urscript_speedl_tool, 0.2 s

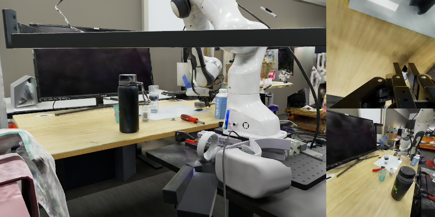R 271 259 1558, 32 84 44, -84 3 54, 14. Camera 286, 0 18 98, 100 0 0

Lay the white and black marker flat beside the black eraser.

speedl(in_tool([0.000, 0.000, 0.000, 0.01, 0.00, 0.00]), a=5)
rq_move(254)
